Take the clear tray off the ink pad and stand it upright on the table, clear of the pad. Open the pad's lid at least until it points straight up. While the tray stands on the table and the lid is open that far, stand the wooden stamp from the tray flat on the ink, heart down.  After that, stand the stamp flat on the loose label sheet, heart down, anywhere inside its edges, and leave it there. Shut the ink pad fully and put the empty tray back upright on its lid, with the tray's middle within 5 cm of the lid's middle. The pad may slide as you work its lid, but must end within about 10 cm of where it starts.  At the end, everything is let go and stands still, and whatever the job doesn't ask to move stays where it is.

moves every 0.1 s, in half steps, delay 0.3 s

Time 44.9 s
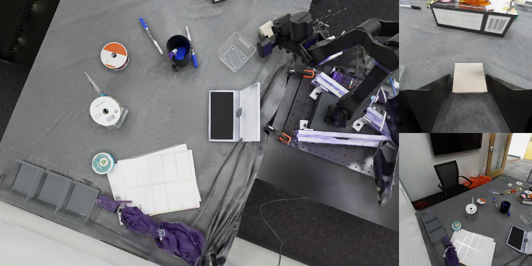C587 R565713358463573557584500555067

R501498498474500481500
R501498498482500487500
R500500500492500494500
hold
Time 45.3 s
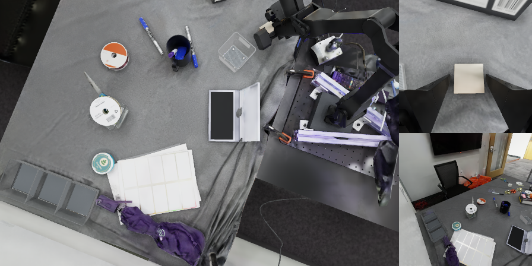C587 R565711357478591534583499555067

hold
hold
hold
R500502500500500500470
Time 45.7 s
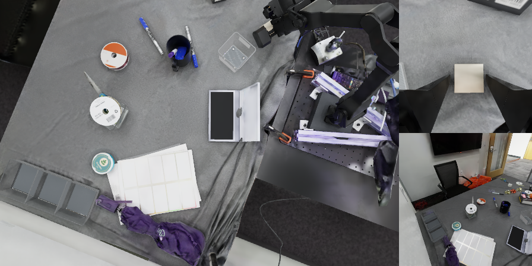C587 R565711357480593531583499555067

R500500500502500501470
R503500500500500500484
R501500498500500500491
R500500500500500500491
R500502500500500500491
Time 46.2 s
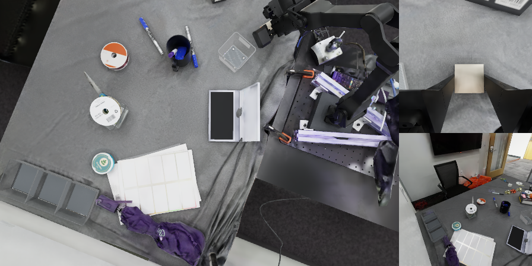C587 R565711357480593532583499555047

R500480500
R500460500
R488444489500496500490
R478440482500492500490
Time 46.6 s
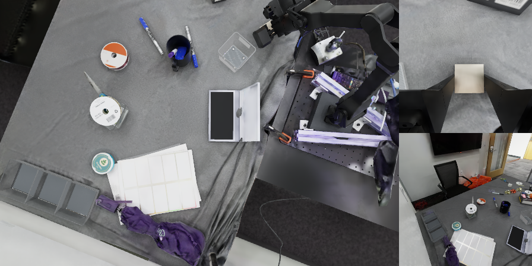C587 R565711357480593531583499555047

R460428464500484500490
R446418452500480500490
R435420436502474501490
R435430429502472501490
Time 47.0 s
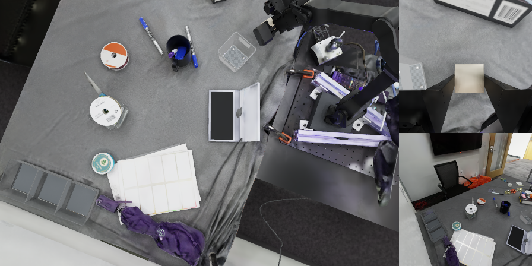C587 R561699354479593530581499559047

R437454413500468500490
R438472404500466500490
R438488394500464500490
R438496387500464500490
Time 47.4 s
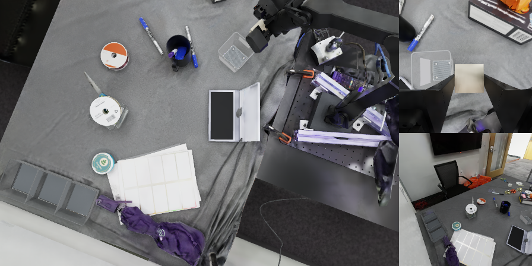C587 R548685340473593526567499574047

R439500385500464500490
R439500385500462500490
R441504387502462501490
R444508389500464503490
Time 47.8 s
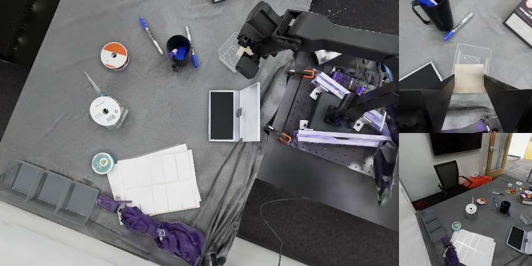C587 R536684318467593518546499589047

R455528394499468502490
R464544398500470500490
R477564405500472500490
R485578411500474500490
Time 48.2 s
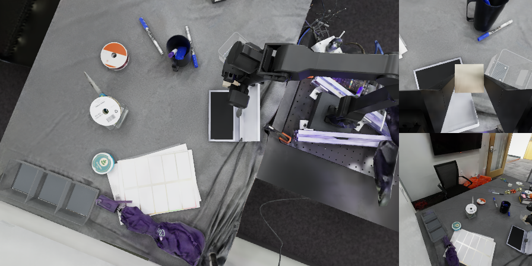C587 R526686296463592509523499597047

R492572433500480500490
R492560453500486500490
R495548479500494500490
R499544492
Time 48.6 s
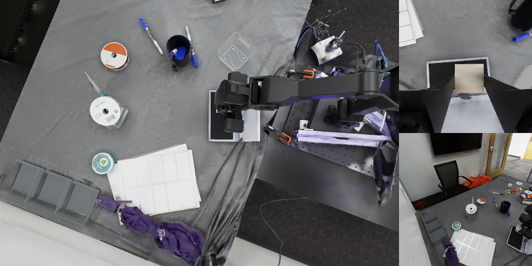C587 R522700279462593503505499600047

R500534500
R498522499
R498510499500500500516
R498502499500500500516
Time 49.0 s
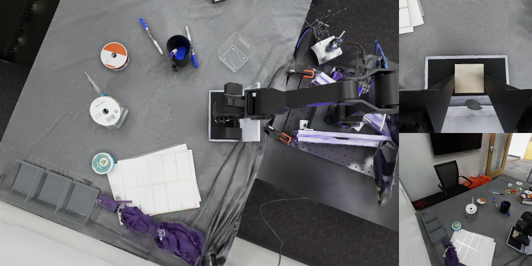C587 R522709277462593502503499600047

R500502500500500500512
hold
hold
hold
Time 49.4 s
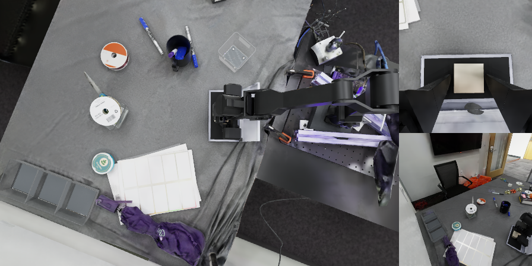C587 R522710277462593502503499600062

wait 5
R500500500500500500475
R500500500500500500475
R500500500500500500487
R500500500500500500491
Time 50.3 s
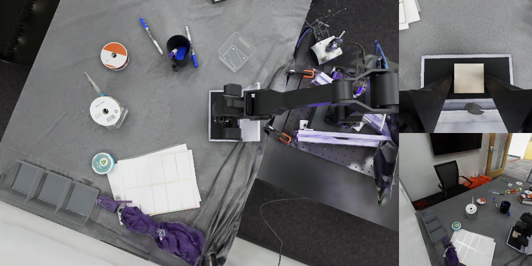C587 R522710277462593502503499600050

R500500500500500500491
R500500500500500500491
R500482500
R502464501
R493458493
R489468485500496500490
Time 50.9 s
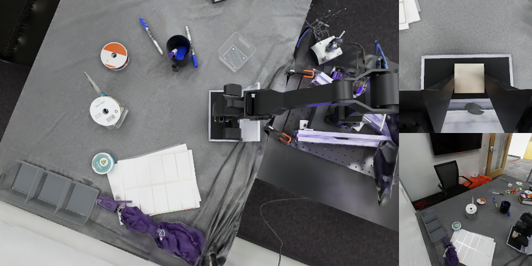C587 R522709277462593502503499600047

R470482459500490500490
R454492440499488502490
R437496416500484503490
R428498404500482500490
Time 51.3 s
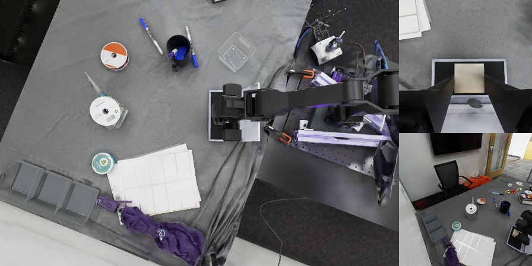C587 R519703273462593500500499600047

R424498399500480500490
R423496398500480500490
R423496398502480501490
R423496398502480501490
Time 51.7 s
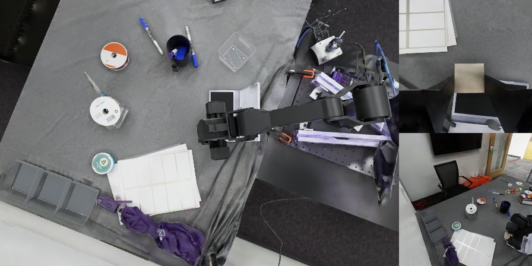C587 R506703255462592495487499599047

R430498406500482500490
R435498412499482502490
R452506436499488502490
R467514457500492500490
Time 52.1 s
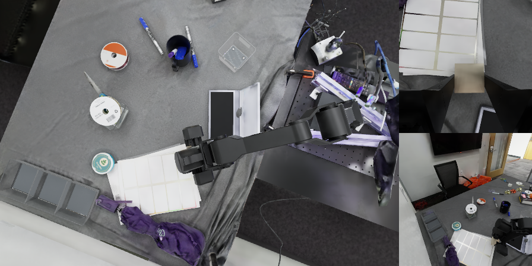C587 R490703235463592491473499596047

R484526481
R493534493
R498532499
R500524500
